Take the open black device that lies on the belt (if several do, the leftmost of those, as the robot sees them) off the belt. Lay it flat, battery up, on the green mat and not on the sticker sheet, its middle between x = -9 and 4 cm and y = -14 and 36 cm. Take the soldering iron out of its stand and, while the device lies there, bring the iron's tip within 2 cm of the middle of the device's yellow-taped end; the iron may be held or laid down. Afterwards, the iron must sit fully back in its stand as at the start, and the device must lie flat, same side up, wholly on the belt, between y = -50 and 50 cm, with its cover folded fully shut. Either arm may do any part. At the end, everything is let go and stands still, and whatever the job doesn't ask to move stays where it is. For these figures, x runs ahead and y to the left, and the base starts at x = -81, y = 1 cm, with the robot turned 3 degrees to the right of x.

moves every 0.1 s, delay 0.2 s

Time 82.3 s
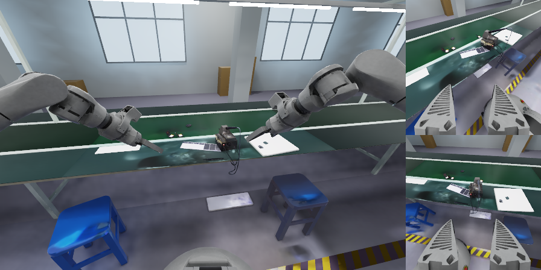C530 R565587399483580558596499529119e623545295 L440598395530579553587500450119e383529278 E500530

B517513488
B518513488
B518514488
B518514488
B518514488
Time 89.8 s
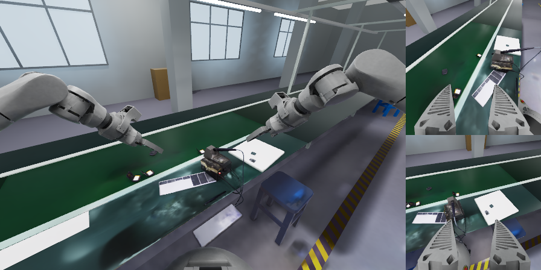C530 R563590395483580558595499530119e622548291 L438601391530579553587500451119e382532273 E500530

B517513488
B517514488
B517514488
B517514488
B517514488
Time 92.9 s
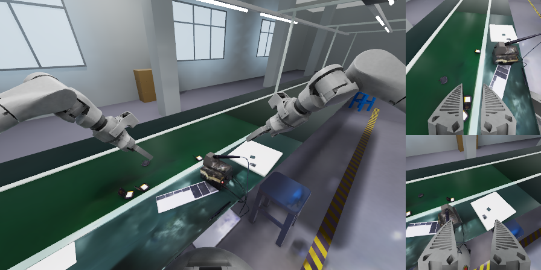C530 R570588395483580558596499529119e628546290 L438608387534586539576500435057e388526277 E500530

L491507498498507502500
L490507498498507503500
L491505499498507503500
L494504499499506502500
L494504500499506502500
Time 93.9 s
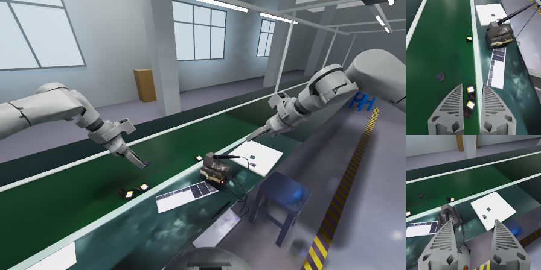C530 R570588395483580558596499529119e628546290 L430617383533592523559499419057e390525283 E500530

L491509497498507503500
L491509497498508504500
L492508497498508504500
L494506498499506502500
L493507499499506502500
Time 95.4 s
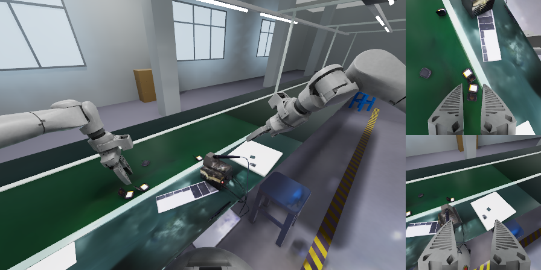C530 R570588395483580558596499529119e628546290 L417632376521598504526499403057e394523291 E500530

L494509499500505503500
L494511497499505503500
L495511497499504502500e504495506
L495510497499504502500e504494506
L497499506502503501500
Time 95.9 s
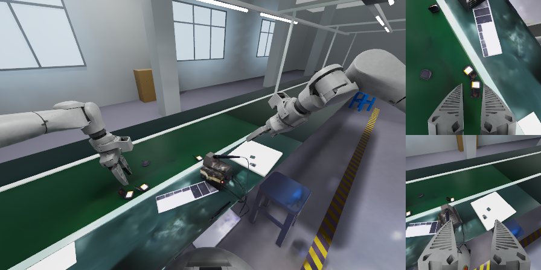C530 R570588395483580558596499529119e628546290 L413638374516599501518498402057e396522293 E500530

L497503502501503501500
L495506499500503502500
L496505499500502502500
L498506499e504494505
L499507499e505494506
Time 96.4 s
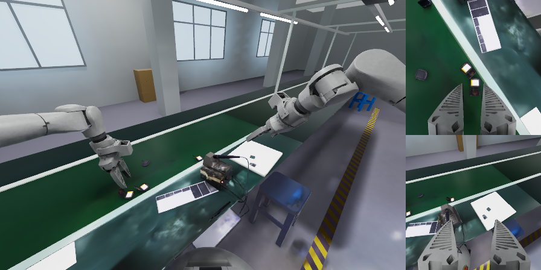C530 R570588395483580558596499529119e628546290 L412638376514599502513500401057e397521295 E500530

L501497508
L502501504
L501504501500501500500
L501506500
L500507499
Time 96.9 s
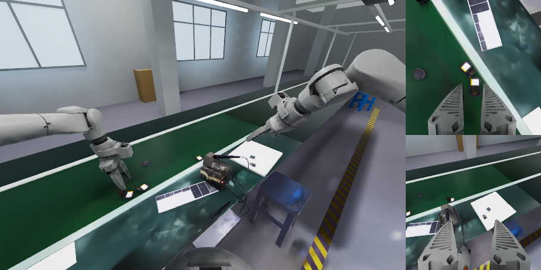C530 R570588395483580558596499529119e628546290 L411640376513599502512500401057e397520296 E500530

L500507499e505496506
L500507499e505495507
L501498508
L501501504
L501502500
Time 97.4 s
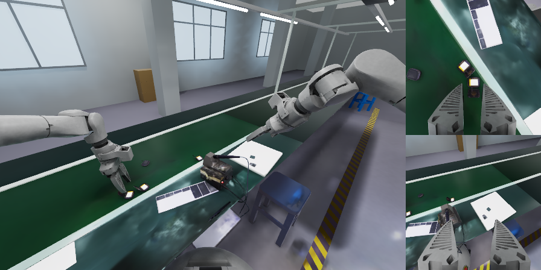C530 R570588395483580558596499529119e628546290 L411644375513599501512500401057e399519297 E500530

L502502499
L502502499
L501502499
L501502499
L501502499
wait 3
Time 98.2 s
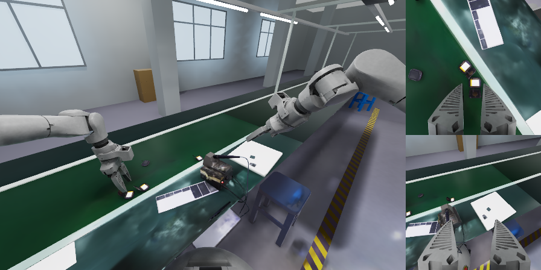C530 R570588395483580558596499529119e628546290 L411644375513599502512500401057e399520298 E500530

hold
L500505500
L500510499
L500511498
L500510498
L501508499
L501507499e505499506
L500507500e506498507
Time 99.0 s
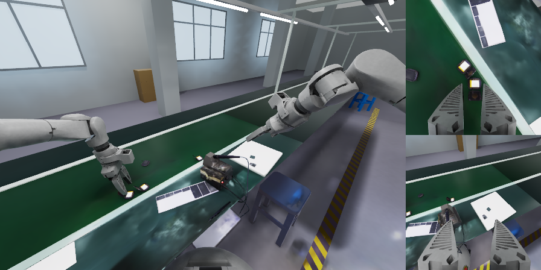C530 R570588395483580558596499529119e628546290 L411649375513599502512500401057e400521299 E500530

L500500507
L501502504
L501504501
L500505500
L500505500
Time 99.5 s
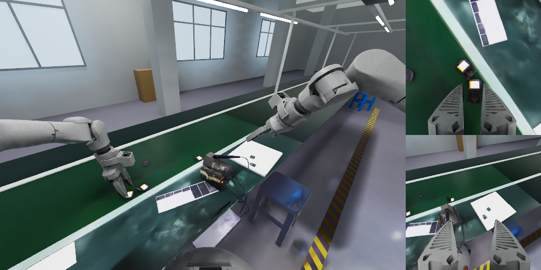C530 R570588395483580558596499529119e628546290 L411652375513599502512500401057e401521300 E500530

L500505500
L501505500
L501505500
L500505500
L500505500
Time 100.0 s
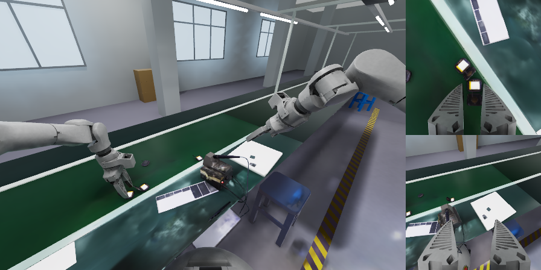C530 R570588395483580558596499529119e628546290 L411654375513599502512500401057e402523301 E500530

L501504500e505499505
L501504500e505499505
L501499506
L501500504
L500500502500500501495
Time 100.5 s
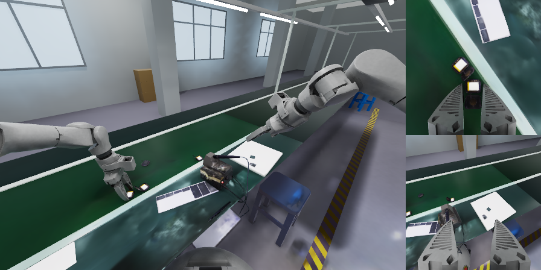C530 R570588395483580558596499529119e628546290 L411657374513599501512500401057e403523303 E500530

L500500501499500501495
L500499500500500500492
L500499500500500500492
L499499500500500500492
L499499501500500500492
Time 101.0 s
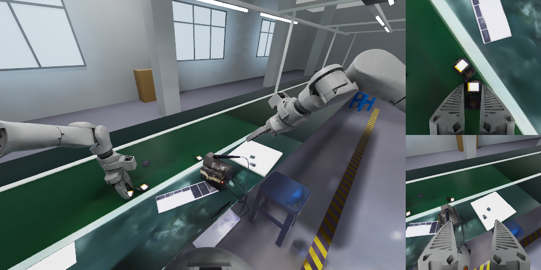C530 R570588395483580558596499529119e628546290 L411657375513599501512499401047e404523303 E500530

L500499501500500500495
L501500500500500500495
L501500500500500500506
hold
hold
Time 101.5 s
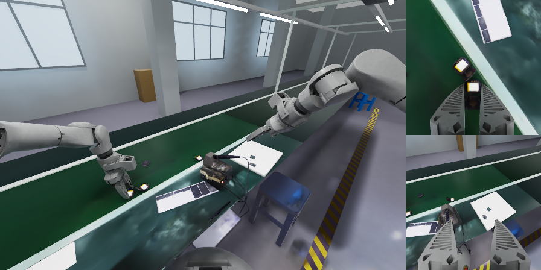C530 R570588395483580558596499529119e628546290 L412657375513599501512499401046e403523303 E500530

hold
R499500499499499500460 L498494499
R497501499499498500460 L498488497
R496502499499498500460 L496486497
R498502499499499500475e505489498 L495490498
R499502500499499500486e506486497 L496490497
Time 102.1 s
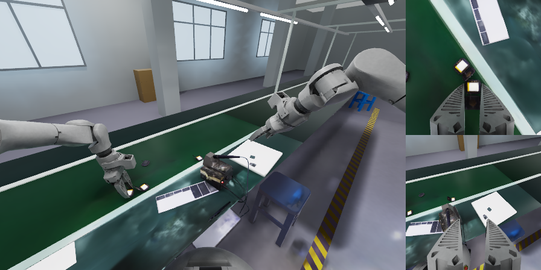C530 R569588394482580557595499531065e628545291 L411654374513599501512500401046e402521301 E500530

R501491505 L496488496
R499494502501499499500 L496486496
R498500500 L496485496
R498501499 L496485496
R499502499500498500500e503492498 L496486497
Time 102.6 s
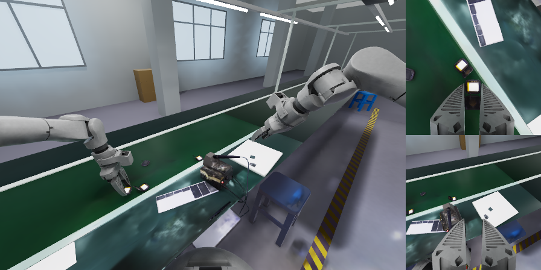C530 R567588394482581556595499532049e629542290 L411647372513599501512499401046e399518298 E500530

R499501499e504490498 L497491498
R500495502500499500500 L502493496
R497498501500498499500 L507494493e499490497
R495501499 L509493493500499500500e499488497
R495502498499498499500 L512487501
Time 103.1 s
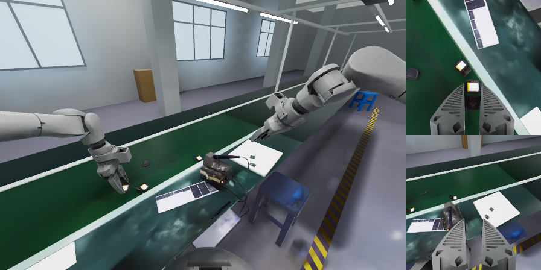C530 R567589394480581555594499535049e629540291 L411644369513599500512498401046e397514295 E500530

R495503498498497499500 L511489498501499500500
R496502499498497500500e500493503 L511492495
R497502500e502492500 L507495497
R499495503501499500500 L508498497500498500500
R497498501 L511500495
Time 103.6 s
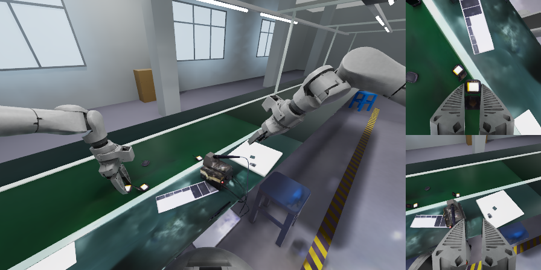C530 R564591393479582552592499539049e628539292 L417639368513599501513499401046e396511293 E500530

R496501499499498499500 L514501494
R495502499499497499500 L514501495
R496502499499497499500 L514500495500499500500
R496502498 L514500495e502493501
R497501499499498500500e501492501 L514500494500498500500e502493502
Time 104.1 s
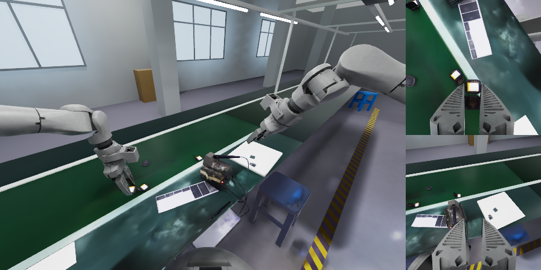C530 R562591393478583551591498542049e627538293 L423639365513599501515499401046e396510292 E500530

R497502499e501491501 L512497499
R498494503501498500500 L512499497
R497498501500497499500 L513501495
R496502499499497499500 L514500495500499500500
R495501499499498500500 L515500496
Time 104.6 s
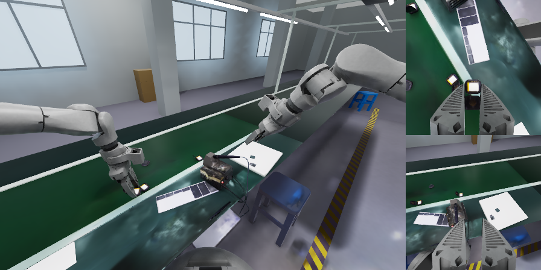C530 R560591392476584549589498546049e627536294 L429639362513599501517499401046e397508293 E500530

R495502499499498500500e499492503 L515500496
R496502499499497499500e499490503 L514500495500499500500
R496495503500498499500 L514500494
R496497501499498500500 L512501495
R496501499 L513501495500499500500
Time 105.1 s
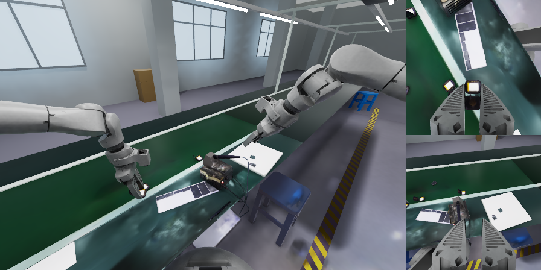C530 R557592392475584547587498549049e626534296 L436638360512599502519500402046e397508293 E500530

R497502499499498499500 L514502494
R496502499499497499500e500492502 L514502493500499500500
R496502499499497499500e500490501 L514502493
R495494503501498500500 L514502493499499500500
R495497502500498500500 L514502493
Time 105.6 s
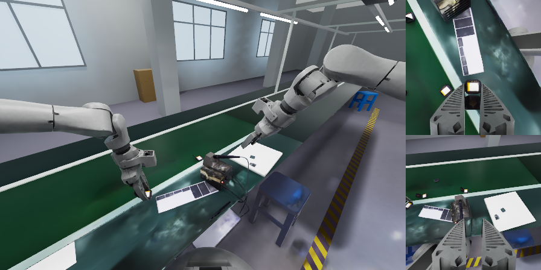C530 R555594391474586544585499553049e625533298 L443638358512599503521500402046e398508294 E500530

R496501500499497500500 L514502493500499500500
R497502499 L512502494
R496502498499498499500e500490501 L511502493
R496502499e500488502 L513502493499499500500
R495492504501498500500 L514502493
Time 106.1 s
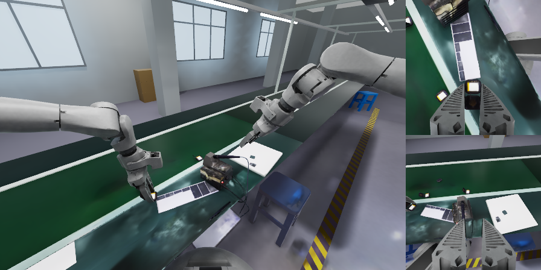C530 R553596390472587541582500557049e624531299 L450638356513599503522500402046e399508296 E500530

R494496502500497500500 L514503493
R496502499499497499500 L514502493500499500500
R496502498499497499500 L514502493
R496502499e499490502 L513503492
R497501499499498499500e499488501 L511503493499499500500
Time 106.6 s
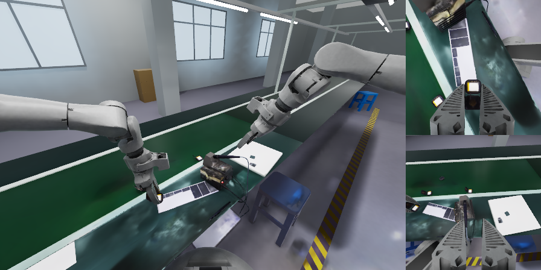C530 R550595390471587540580499560049e623528300 L457638353513599503524500403046e401508298 E500530

R495493503 L512502493
R495498503500498500500 L513502493
R496503501499498499500 L514503492500499500500
R496504499499498499500 L513503492
R497504498499497499500e499491501 L513503491
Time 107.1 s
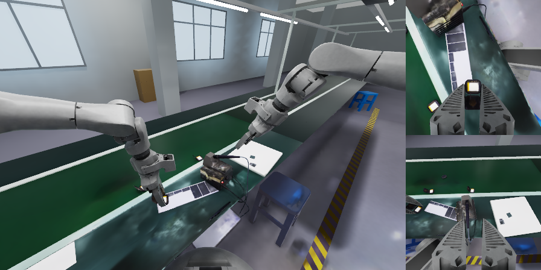C530 R548595390470588538578499563049e622525301 L463638351513599504526500403046e403509301 E500530

R497504499e499489501 L514502492499499501500
R495495505501498500500 L513503492
R495498502 L511504493
R496503500499498499500 L511504493499499500500e509495507
R496504500 L513504493e510493508
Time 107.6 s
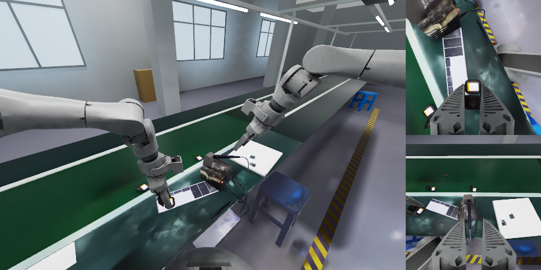C530 R546597390470588536575499566049e621522303 L470638348512599504527500404046e406510304 E500530

R497504499499498499500e497491502 L515499501
R497505499e498490502 L515501498501499500500
R494497505501498500500 L513503494
R494500502500497500500 L512505492e511496508
R496503500 L513505493e512494508
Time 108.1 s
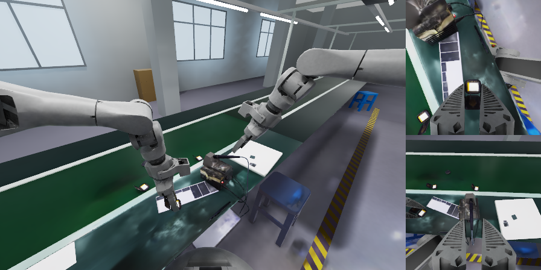C530 R543599389470589534572499569049e620520304 L477639345512599504529500404046e410509307 E500530

R498503500 L511499502
R498505501499499499500e497493502 L506505501501499499500
R498507501e496493503 L506510500
R496499505 L506514497e509500506
R497502503 L506513497e511498507
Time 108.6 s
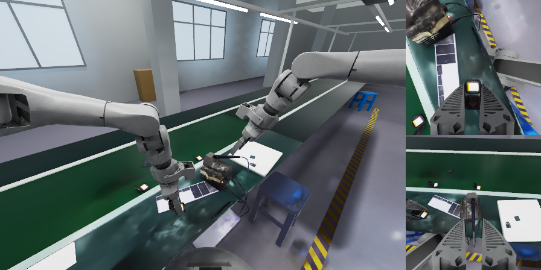C530 R542601389470590532570499571049e618520305 L480642344512599504530500405046e414509310 E500530

R498504502500499500500 L507507503
R499506502 L504508502
R499506501 L501510499
R499506501e498496501 L500510499
R500505501e498495501 L500510500
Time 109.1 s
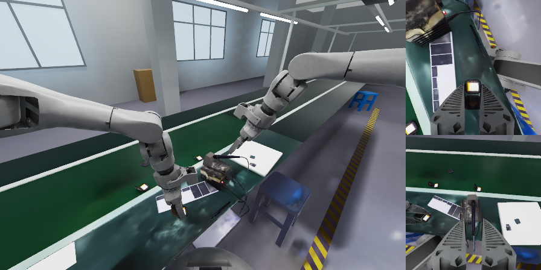C530 R540602390469590532570499572049e617519306 L482647343513599504530500405046e416510312 E500530

R498498503 L500509501e506501504
R498500502 L501508501e506499504
R499503500 L503504504
R499503500 L501505502
R500504500 L500506501
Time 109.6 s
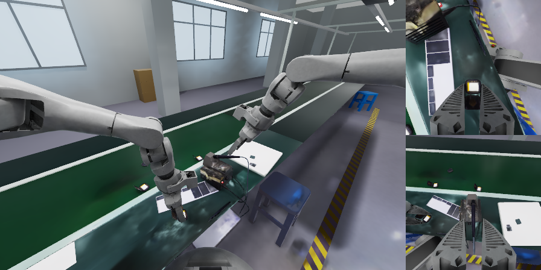C530 R540603391469590532570498572049e617518306 L482651343513599504530500405046e418511313 E500530

R500503500 L500504500
R501503500 L501504500
R501502500 L500506500
R501502500 L500507501
L500507501
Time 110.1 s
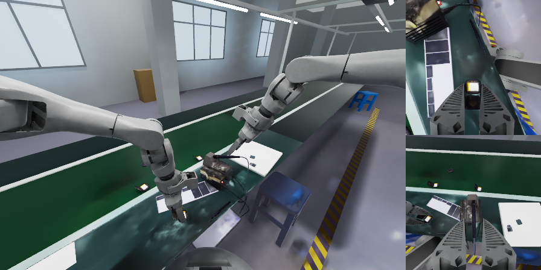C530 R539604391469590532569499572049e617518306 L482652342513599503530499405046e418512314 E500530

Re499494501 L500506501
Re499494501 L500506501
R498494503 L500506501
R499498500 L500506501
L500504501
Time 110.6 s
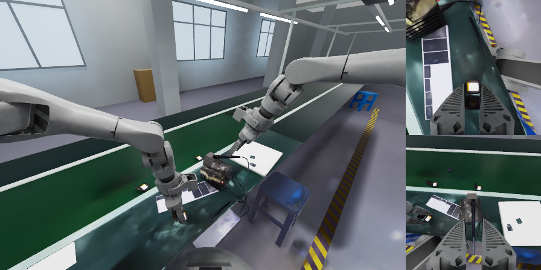C530 R540604391469590532570499572049e617517306 L482655342513599503530499405046e418513314 E500530

L500503501
L500502501500500500518
L500502501500500500518
L500502500500500500511
hold
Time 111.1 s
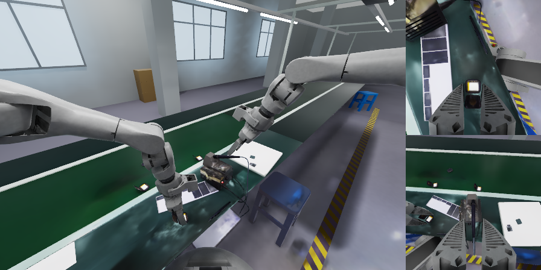C530 R540604391469590532570499572049e617517306 L482655343513599503530499405062e419513314 E500530

hold
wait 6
R499503501 L500494501
R497506502 L500488501
R497508503499499499500 L500484500
R499509504 L500483498
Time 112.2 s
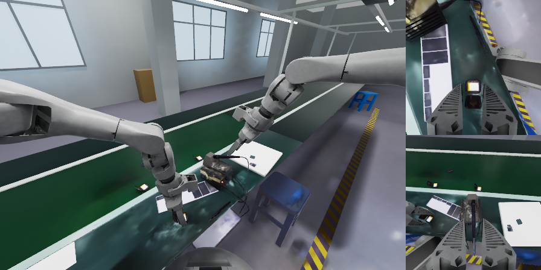C530 R539605391469590532569499572049e617517307 L482654343513599504530500405063e418513314 E500530

R500508503 L497484499
R500507502 L494485500
R500506502 L493485501
R500506502 L492485502
R500506503 L491485503
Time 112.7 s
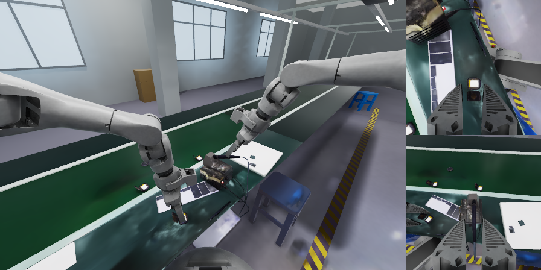C530 R538607392469590531569499572049e615518308 L481647343513599503530499405063e416508312 E500530

R501506503 L491485503
R501506503 L492485502
R501505503 L493488501
R501505503 L490492502
R501505503 L487494503e496489494
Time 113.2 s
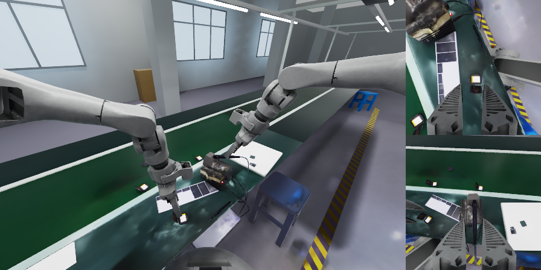C530 R537609392469590530569500573049e614519309 L478641344513599504530500405063e413504309 E500530

R501505504 L486493504e496489494
R502506504 L489489509
R502506503 L488491506
R501506502 L488493505
R500505503 L488493504
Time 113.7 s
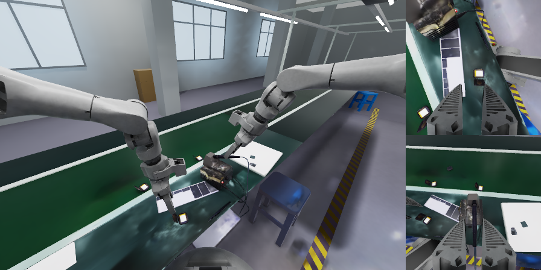C530 R537611393469590530569499573049e614520309 L471638346512599503530500405063e411501306 E500530

R501505504 L488492504
R502504503 L494494503
R502504502 L494495503
R501505503 L491495503
R501505503 L490494504
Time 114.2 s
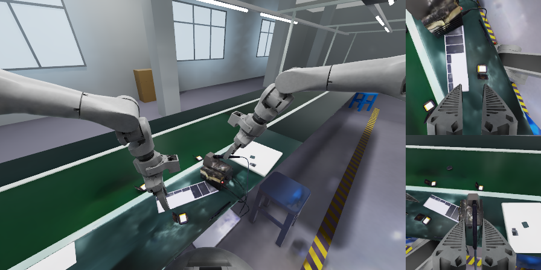C530 R536612393469590530569500573049e613520310 L465636348512599503530499405063e408499302 E500530

R502505503 L491494505
R502505503 L491494504
R502504503 L492495503
R502504503 L494495503
R502504503 L494496503
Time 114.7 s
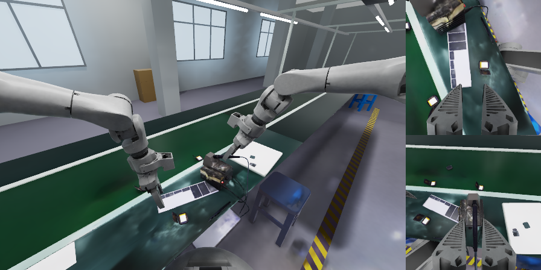C530 R535613393469590530569500573049e613521310 L460635349512599503530499405063e406498300 E500530

R502504502 L495496503
R501503502 L495496503
R502503503501499499500 L496496502
R502503503 L496496502
R501503501 L497497502
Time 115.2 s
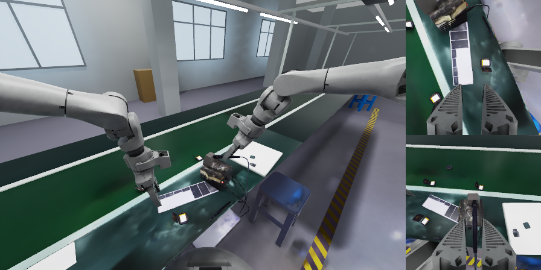C530 R536614394469590531568499573049e613521310 L457634350512599503530500405063e405498299 E500530

R500504501 L497497502
R500504501 L497497501
R500503501 L496497502
R500503502 L496497502
R500503502 L496496502
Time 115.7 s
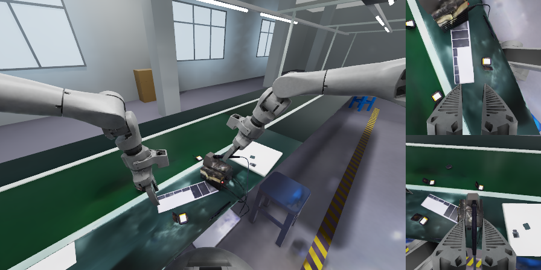C530 R535615394469590531568499573049e612522310 L455633351512599503530499405063e404497298 E500530

R500504502 L496496502
R500504502 L496497502
R501503502 L497497502
R501502502500501500495 L499497501
R501501502500501500495 L500498501
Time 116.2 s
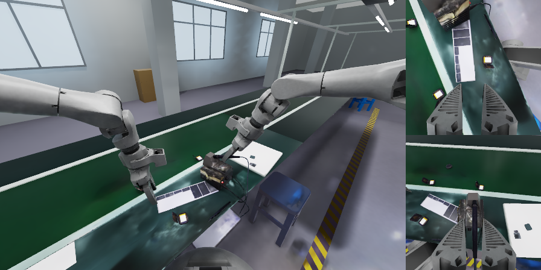C530 R535617394469590531568499573049e612522311 L453632352512599503530499405063e403497297 E500530

R501500502500500500492
R501500501500500500492
R501500501500500500492
R500500501500500500492
R500500501500500500492
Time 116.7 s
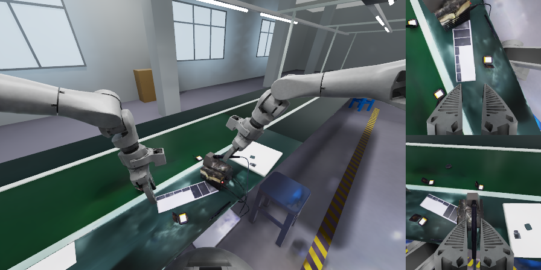C530 R535617395469590530568499573035e612523311 L453632352513599503530499405063e403497296 E500530

R500500500500500500492
R500500500500500500492
R500500500500500500492
R500500500500500500492
R500500500500500500493
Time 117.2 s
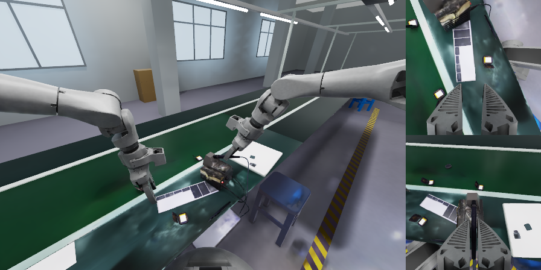C530 R535617395469590531568499573017e612523311 L453632352513599503530499405063e403497296 E500530

R500500500500500500494
R500500500500500500495
R500500500500500500495
R500500500500500500506
hold
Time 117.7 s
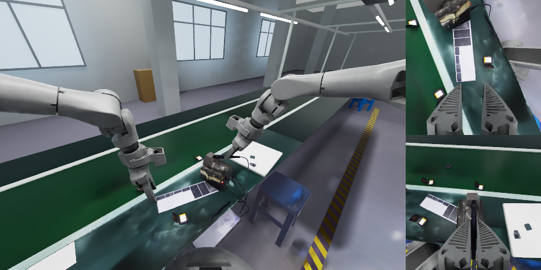C530 R535617395469590531568499573014e612523311 L453632352513599503530499405063e403497296 E500530

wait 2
R501499499
R502498499
R503496497
R504494496
R506493495
